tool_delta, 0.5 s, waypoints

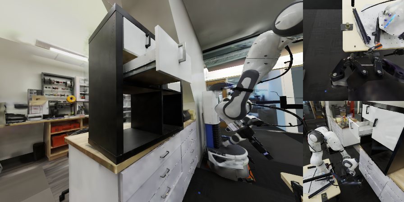R 611 295 528, 45 80 -40, -65 -2 -76, 64. Camera 265, 0 -5 100, 100 5 0

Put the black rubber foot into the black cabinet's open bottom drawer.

R514488597495490512494
